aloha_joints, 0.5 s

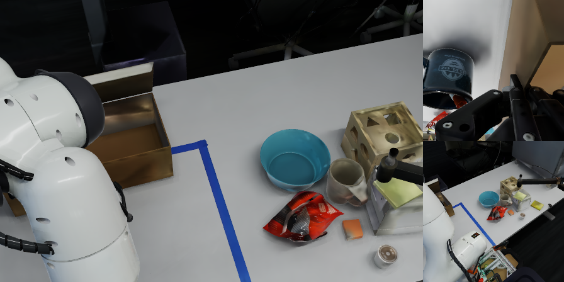R joints 9 29 22 -114 -48 111 147, 513 137 115, 3 -62 -78, 100 4 0, 4. Camera -249 -48 1129, 59 -18 -79, -29 -96 0
[0.153, 0.501, 0.375, -1.995, -0.843, 1.929, 2.564, 0.05]

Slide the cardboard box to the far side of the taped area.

[0.182, 0.510, 0.381, -1.999, -0.816, 1.881, 2.618, 0.38]
